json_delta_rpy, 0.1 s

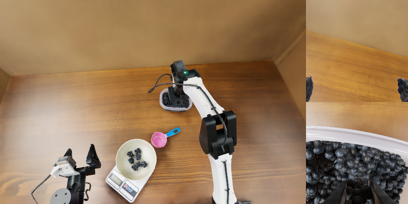R 508 -148 71, 20 2 -98, 6 -100 -1, 20. L 246 259 195, 100 3 -8, 5 -97 25, 88. Camera 71 -4 865, 47 -2 -88, -7 -100 -1

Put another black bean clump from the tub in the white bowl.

{"right": {"position": {"x": -3.3, "y": 5.7, "z": 4.3}, "rotation": {"roll": 0.6, "pitch": 0.8, "yaw": -1.3}, "grip": 0.21}}
